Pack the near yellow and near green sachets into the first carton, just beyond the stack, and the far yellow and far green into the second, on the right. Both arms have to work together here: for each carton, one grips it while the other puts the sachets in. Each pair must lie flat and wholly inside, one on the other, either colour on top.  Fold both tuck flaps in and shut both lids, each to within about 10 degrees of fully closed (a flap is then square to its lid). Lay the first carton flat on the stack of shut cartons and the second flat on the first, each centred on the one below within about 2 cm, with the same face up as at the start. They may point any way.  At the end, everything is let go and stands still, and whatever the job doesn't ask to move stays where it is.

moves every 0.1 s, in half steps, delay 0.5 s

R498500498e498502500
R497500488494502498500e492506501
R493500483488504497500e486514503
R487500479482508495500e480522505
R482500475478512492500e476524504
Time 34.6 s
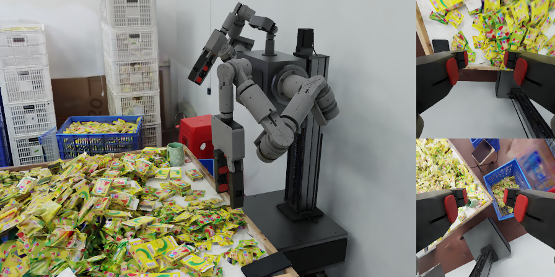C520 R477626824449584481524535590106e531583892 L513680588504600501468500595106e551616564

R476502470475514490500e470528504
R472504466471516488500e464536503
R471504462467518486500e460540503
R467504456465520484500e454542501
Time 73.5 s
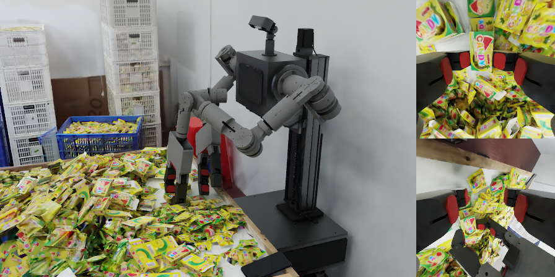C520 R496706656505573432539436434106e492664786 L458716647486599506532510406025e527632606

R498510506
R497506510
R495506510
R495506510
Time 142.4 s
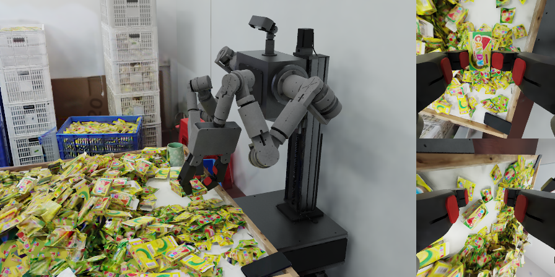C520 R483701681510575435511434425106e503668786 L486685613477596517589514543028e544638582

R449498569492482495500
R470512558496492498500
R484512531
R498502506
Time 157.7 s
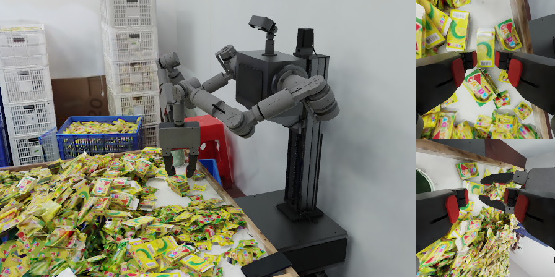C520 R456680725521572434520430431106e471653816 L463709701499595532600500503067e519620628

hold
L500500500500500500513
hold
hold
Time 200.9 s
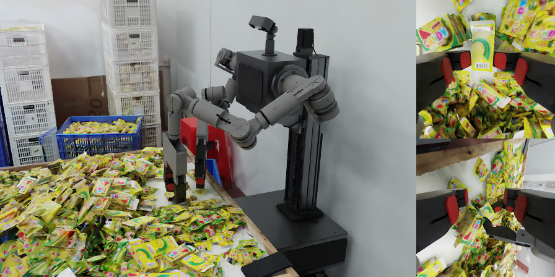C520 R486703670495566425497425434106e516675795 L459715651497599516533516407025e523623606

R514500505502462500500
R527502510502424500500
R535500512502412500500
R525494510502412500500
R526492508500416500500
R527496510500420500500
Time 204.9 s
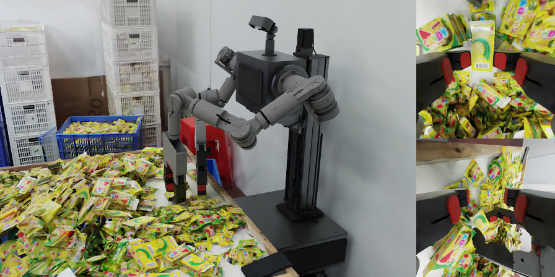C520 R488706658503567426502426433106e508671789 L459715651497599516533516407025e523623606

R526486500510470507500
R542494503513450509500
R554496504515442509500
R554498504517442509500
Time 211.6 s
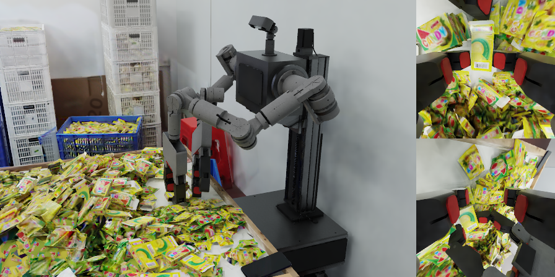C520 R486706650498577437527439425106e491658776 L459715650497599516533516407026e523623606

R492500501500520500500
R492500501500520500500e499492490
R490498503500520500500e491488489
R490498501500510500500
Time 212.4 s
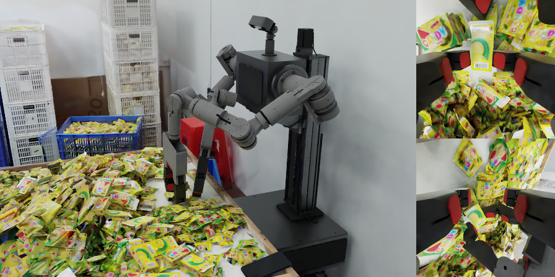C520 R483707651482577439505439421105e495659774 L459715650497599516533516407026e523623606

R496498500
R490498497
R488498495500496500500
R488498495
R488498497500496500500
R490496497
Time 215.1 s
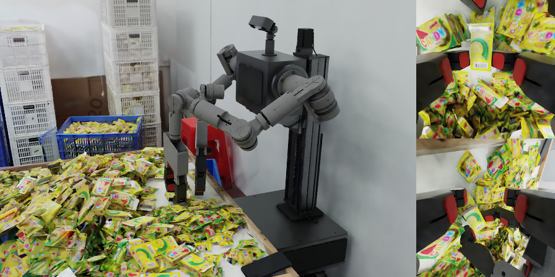C520 R486706651498581442505442419106e488653772 L460715650496599515534515407027e524624605

R500494498
R500488498
R516492507500500498500
R529498514498500494500
R519510509
R504518502
R490510495
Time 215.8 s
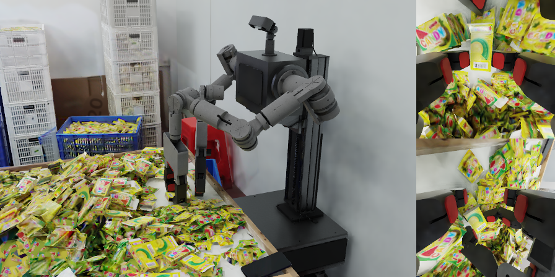C520 R485707651498581442505442419106e489653772 L460715650496599515535515407027e524624605

R482502493
R480500493
R480498493
R488498495
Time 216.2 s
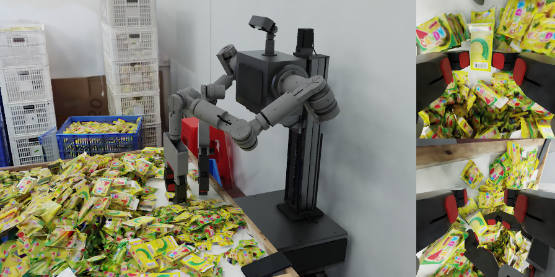C520 R489707653501581441504441419106e489655773 L460715650496599515535515407027e524624605

R496498498
hold
hold
R502492502
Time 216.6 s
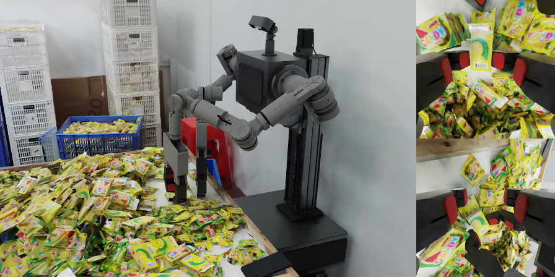C520 R487709652501581442503442419106e489654773 L459715650496599515535515408027e524624605

R506486502500498504500
R502484500497496512500
R496482496495496520500
R485486491492496522500
R473494490495496520500
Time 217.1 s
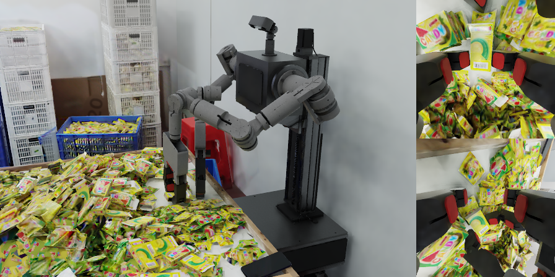C520 R486708652501581442503442419106e488654773 L459715650496599515535515408027e524624605

R482502497497498510500
R496508504
R500510506
R499510508e516514507
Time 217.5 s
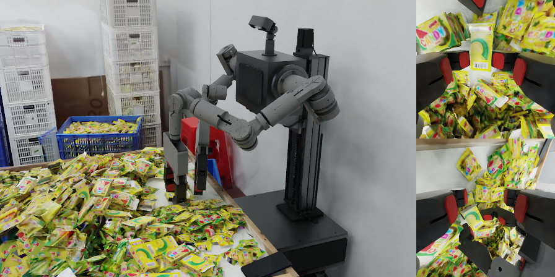C520 R485704651494579439512440421106e488654774 L459715650496599515534515407027e524624605

R501510508e516514505
R502512506
R502506500
R504502494
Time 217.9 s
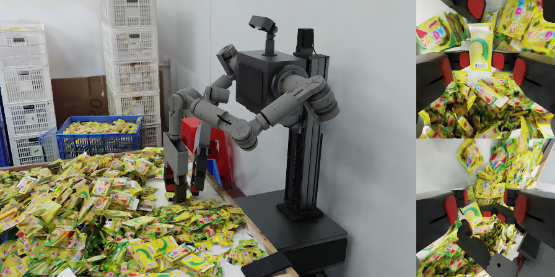C520 R482705651490578438517440422106e489656776 L459715650496599515534515407027e524624605

R502500496
hold
hold
hold
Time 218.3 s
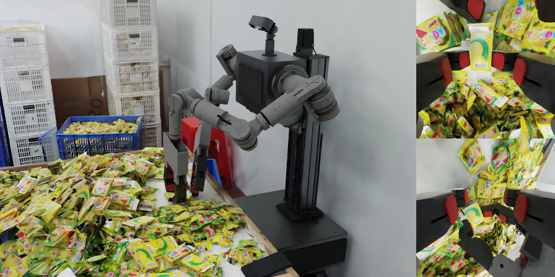C520 R482706652489577437517439423106e490658777 L459715649496599515534515407027e524624605

R502502502
R504504504
R504504504
R506504504498502498500
R508504505500496500500
R508502503502492502500
R510502503502490502500
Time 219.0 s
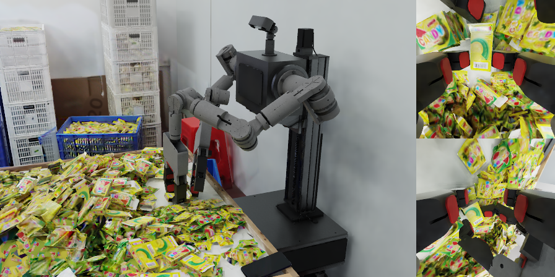C520 R482706651489577437517439423106e491658777 L459715649496599515535515407027e524624605

R512504505502488502500
R512502505502488504500
R510502503502490504500
R510502503502488504500e504502500
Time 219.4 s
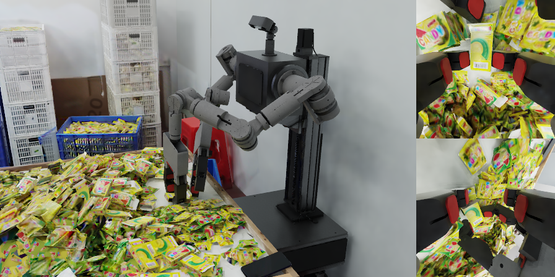C520 R482707652490576436520439423106e490659778 L459715649496599515535515407027e524624605

R510502503502488504500e506504500
R506502500500494502500
hold
hold
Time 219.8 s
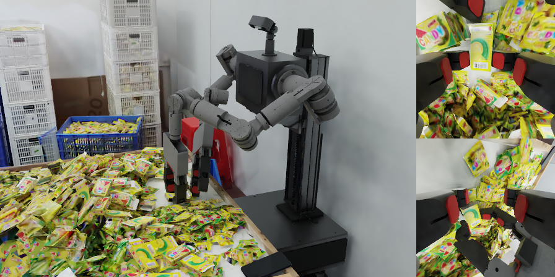C520 R484707652493577437529441425106e489658779 L459715649496599515535515407027e524624605

hold
hold
R502488498
R502474496
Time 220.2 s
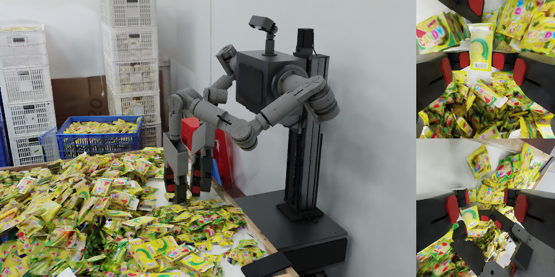C520 R486707653495577437535442426106e489658779 L459715649496599515535515407027e524624605

R506484498503508488500
R514494497506516478500
R516500499506520476500 L500496502502502500500
R516500499506520478500 L500494502504502500500
R508508499503516482500 L500496500506502502500
R500518498501512486500 L498496500
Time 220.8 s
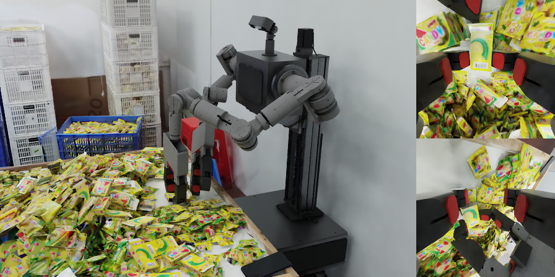C520 R486706653495578438533442425106e489657778 L459715649496599515535515407027e524624605

R500512500501506492500
Re492496501
hold
hold
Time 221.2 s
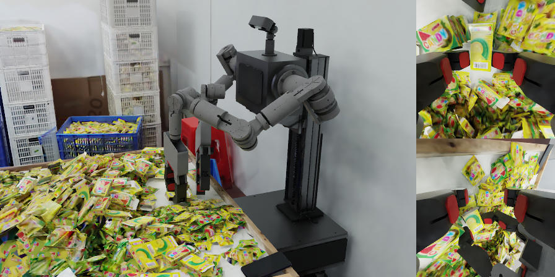C520 R489706653500581441513441420106e491655773 L460715651496599517533517407027e524624605

hold
hold
L502500498
L502500496
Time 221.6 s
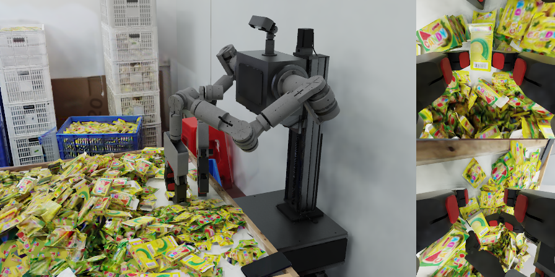C520 R489708653502581442506442419106e491656773 L460715650496598518533518407027e524625603

L500500496
L500500496
hold
hold
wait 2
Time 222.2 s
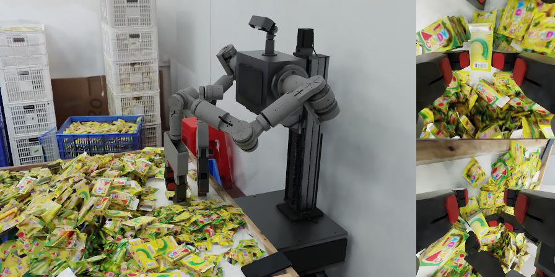C520 R489708653502581442506442419106e491656773 L460714650495598518533518407027e524625603

L502500498
L502500496
L502500496
L502502496
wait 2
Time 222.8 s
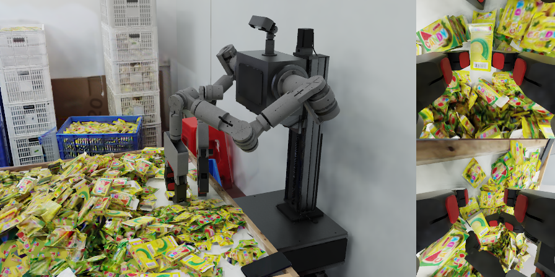C520 R489708653502581442506442419106e491656773 L460714650495598518533518407027e525625603

hold
hold
hold
hold
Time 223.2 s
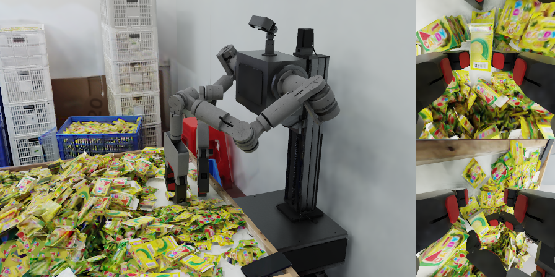C520 R489708653502581442506442419106e491656773 L460714649495598518533518407027e525625602

R500488500500500502500
R498476498500498504500
R500484496497486514500
R502496494492476526500
R507502492490474531500
R505506492492474532500
R500506498497484518500
R498508504500496504500
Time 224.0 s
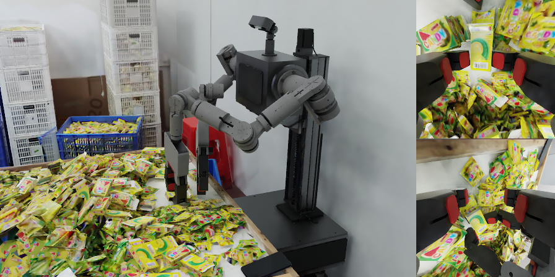C520 R488705653500581441510441420106e490655773 L460714649495598518533518407027e525625602

R498512506
R500512504e516514507
R500510504e518514505
R500510506
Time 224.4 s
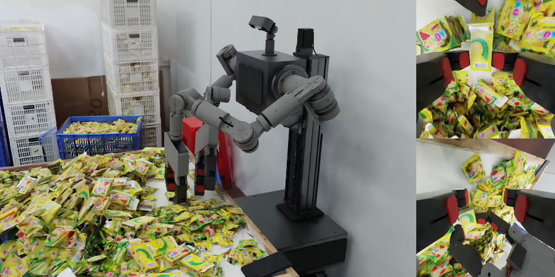C520 R490705651496577436536442427106e489657777 L460714649495598518533518407027e525625602

R498510506
R500510504
R502508502500496500500
R504504500500492500500
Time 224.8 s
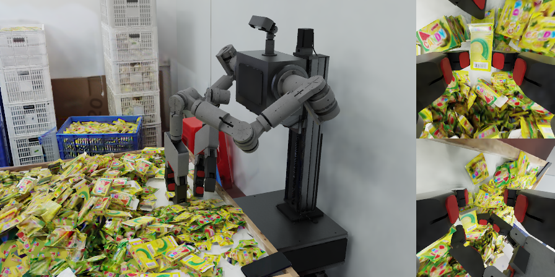C520 R490707652496577436537442428106e490659779 L460714649495598518533518407027e525625602

R504502500500490500500
R504502500500490500500
R504502500
hold
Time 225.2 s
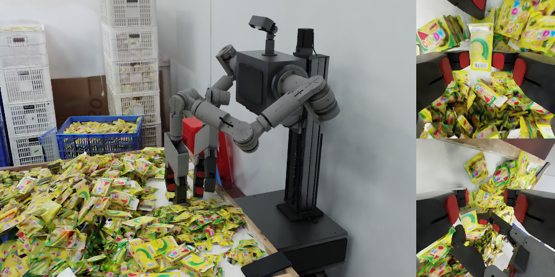C520 R489708652496576435538441429106e491660780 L460715648495598518533518407027e525625602

hold
hold
R500504502
R500504502
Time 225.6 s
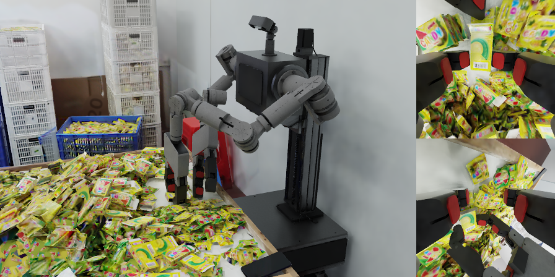C520 R490708652499576435542441431106e489660781 L460715648495598517533518407027e525625602

R494502500
R490502497
R488502495
R500500500
R500500500
R508506503
R514512503
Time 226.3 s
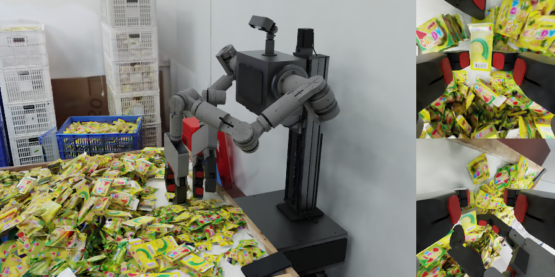C520 R490708652500576435543441431106e488659781 L460715648495598517533518407027e525625602

R510504505
R520516505
R514506503e508506501
R522514504e514510501
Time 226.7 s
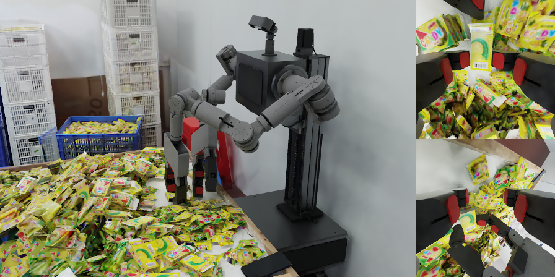C520 R490708652500576435543441431106e488659781 L460715648495598518533518407027e525625602

R502504502
R522512500e510506499
R508502499
R520514495e508504497
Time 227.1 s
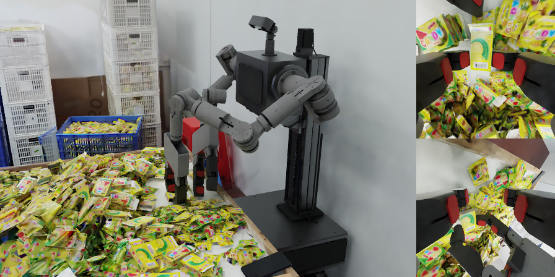C520 R491708653500576435543441431106e488660782 L460715648495598518533518407027e525625602

R512508499e504502498
R508506497
R523514492e508504495
R508508497e504502498
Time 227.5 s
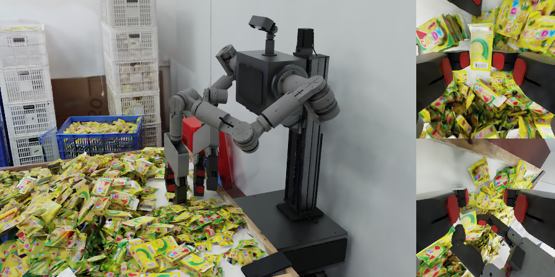C520 R491708654499576435543442431106e488660782 L460715648495598518533518407027e525625602

R527516488500498494500e510502495
R529514488e511502493
R509496489
R534516478500498494500e513502491
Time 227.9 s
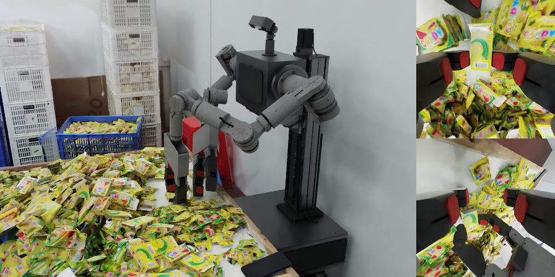C520 R490707655498576435543442431106e489660782 L460715648495598518533518407027e525625602

R541516483500496494500e511502491
R525510486e508504497
R546520469499496492500e515504489
R551508465495494492500e513504491
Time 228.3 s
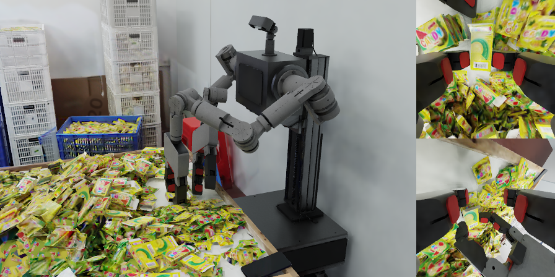C520 R489707656498576436543443430106e488660783 L460715648495598518533518407027e525625602

R557520462497494488500e517504487
R539510483498496494500e509502493
R553520464497496488500e517504487
R537510483499496492500e509502493
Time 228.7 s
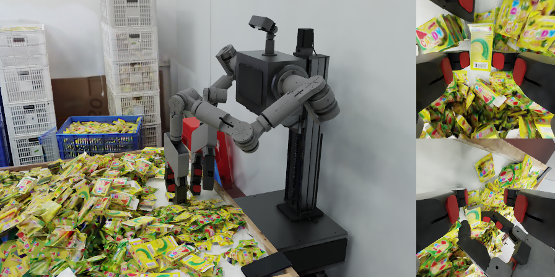C520 R487707657496577436543444429106e488660783 L460715648495598518533518407027e525625602

R553520464497498488500e515504487
R537512483499498492500e511502493
R559522464497498486500e517504487
R519498489
